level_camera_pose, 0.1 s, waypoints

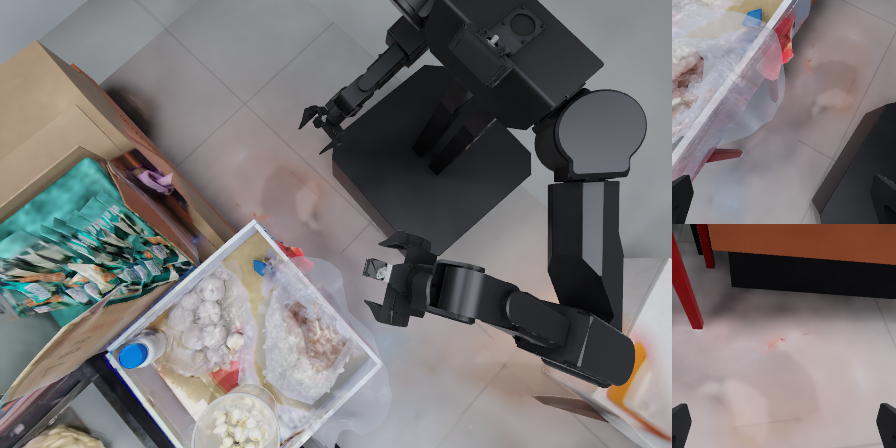R -76 992 423, -69 56 -46, -63 -16 76, 99. L 74 584 0, -57 81 15, 26 0 97, 100. Base. Camera 801, 0 99 15, 100 0 0
R481748356431556454437484576099 L519646250443581515526500597100 B500500500

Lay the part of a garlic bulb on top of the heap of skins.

R481748356431556453436484575099 L519646250443581515526500597099 B520496500
